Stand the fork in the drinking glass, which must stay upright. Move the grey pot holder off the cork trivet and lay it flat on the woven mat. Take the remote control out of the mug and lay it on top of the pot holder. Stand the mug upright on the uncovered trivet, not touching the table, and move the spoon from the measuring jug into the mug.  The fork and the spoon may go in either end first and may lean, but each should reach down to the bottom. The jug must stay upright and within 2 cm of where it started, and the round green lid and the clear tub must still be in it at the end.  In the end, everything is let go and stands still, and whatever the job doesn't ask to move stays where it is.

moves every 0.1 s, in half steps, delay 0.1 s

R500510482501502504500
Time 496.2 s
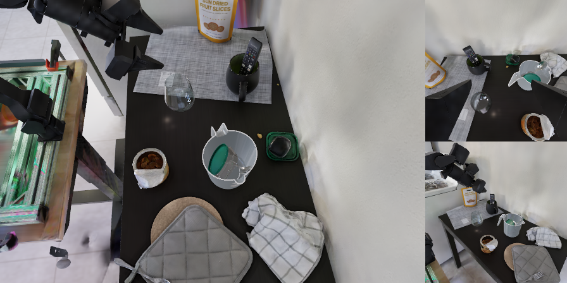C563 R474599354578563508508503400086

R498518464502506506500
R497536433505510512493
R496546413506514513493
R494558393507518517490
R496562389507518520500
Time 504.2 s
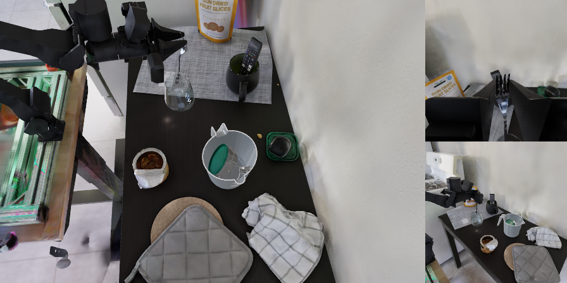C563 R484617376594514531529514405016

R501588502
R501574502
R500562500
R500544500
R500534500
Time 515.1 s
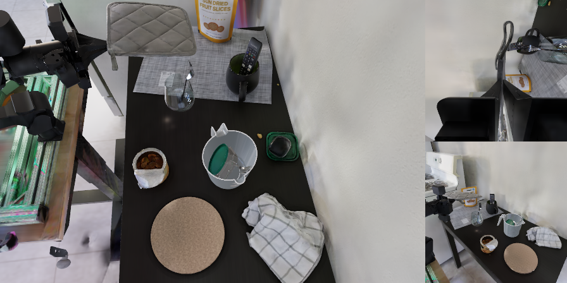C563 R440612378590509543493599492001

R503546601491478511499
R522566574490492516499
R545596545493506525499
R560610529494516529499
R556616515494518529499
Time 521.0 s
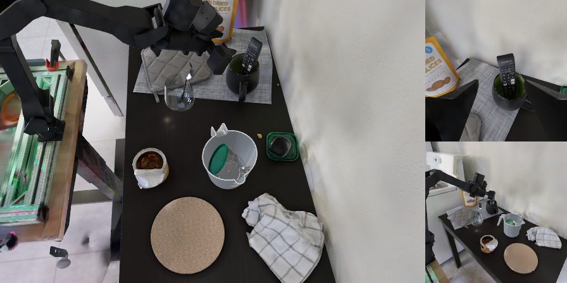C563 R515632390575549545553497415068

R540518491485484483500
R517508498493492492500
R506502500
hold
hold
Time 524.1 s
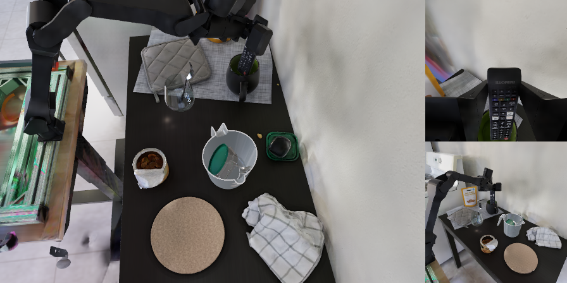C563 R531620398574546549559489420037

R476460515487488503490
R454496527473478508490
R438520536461470513490
R423532543454464517490
R419536544451460517490
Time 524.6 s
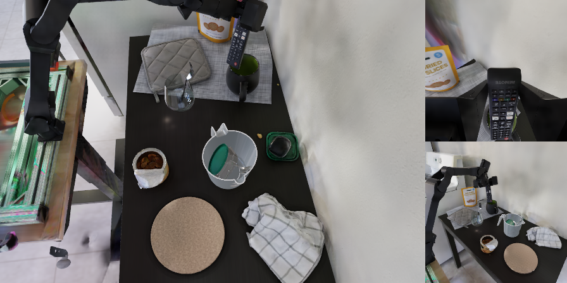C563 R519618405559564549576478438037

R416540544451458517490
R416544544451458517490
R415550543449458515490
R412556542451458514490
R411568541452456515490
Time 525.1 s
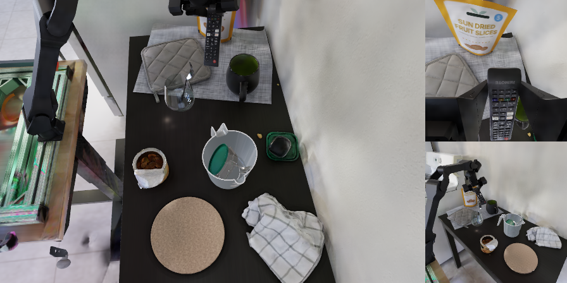C563 R498630415532589533595473483036

R408574541455454515490
R408582538458454516490
R410588537459454514490
R413592534462454515490
R413590531464456513490
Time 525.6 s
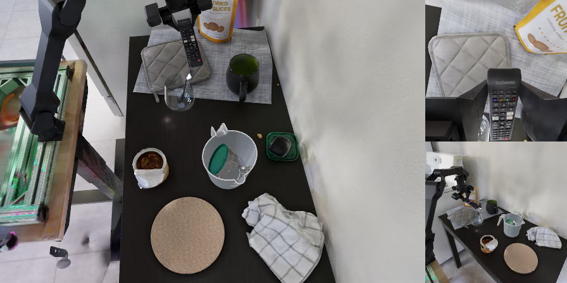C563 R475650425510599507595488530036

R427578526470462511490
R438564523475468508490
R458544516484478506490
R471528509488484505490
R486512505494494502490
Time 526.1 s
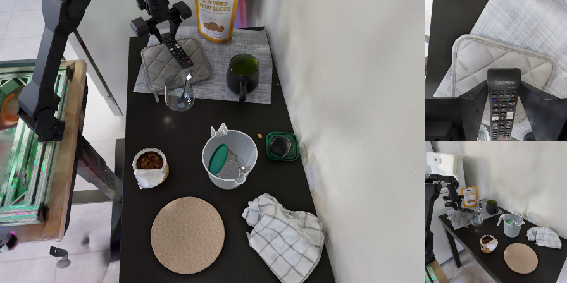C563 R461664429503600491585503553036

R496502501
hold
hold
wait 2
R501522502
R500542503500498497490
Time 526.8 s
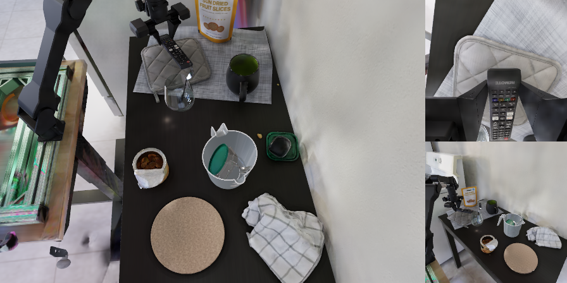C563 R460666429503599489584503554036

R498546501
R500540500
R501520502
R502508499
hold
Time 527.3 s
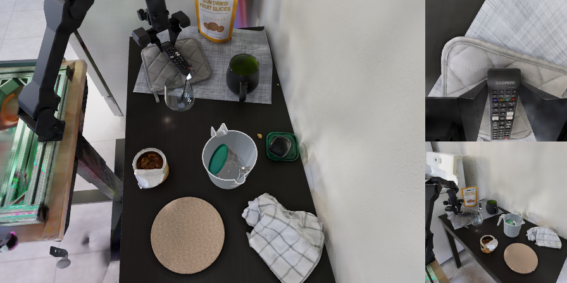C563 R460673429504599490584502555036

hold
R500500500498500501524
R500500500498500501524
R498486501498502501519
R497470503
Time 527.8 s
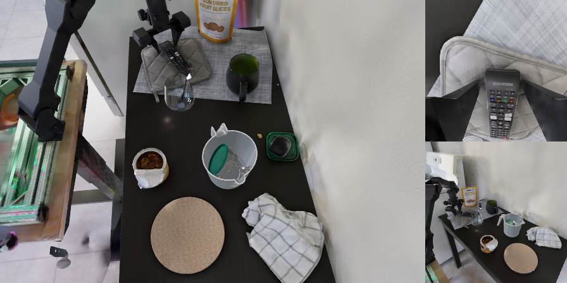C563 R461673429504599489584503555060

R500454506504500499500
R498446501506500498500
R500454503506500495500
R500466503505500496500
R498484501
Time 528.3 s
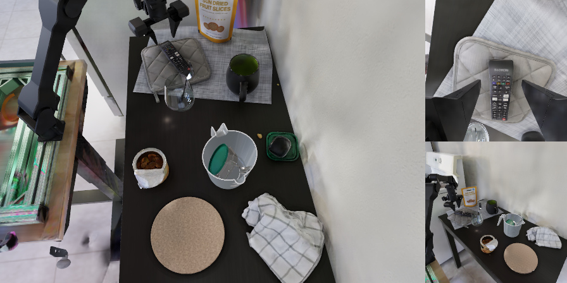C563 R460662430506600492584499554060

R500492500
hold
hold
hold
hold
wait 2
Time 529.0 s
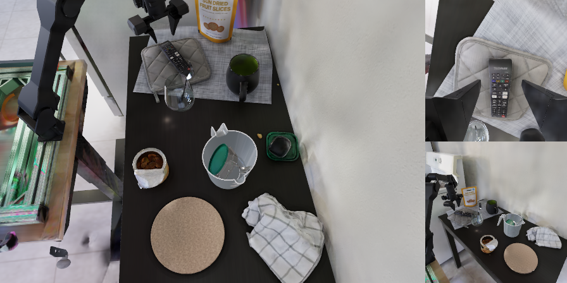C563 R460661430506600492584499554060

hold
R515490492504512499500
R528480483509522498500
R550462469517540498500
R565450462523552496500
R575444455526558496494
R575442452527560498494
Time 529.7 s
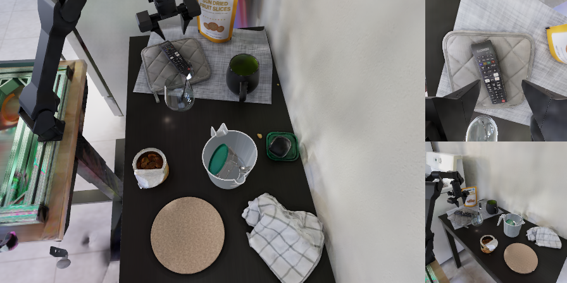C563 R473652422509600503597490521055

R577446454527562498500
R574452454527562498500
R571462459527562498495
R568472459528562499495
R566480460528562499500
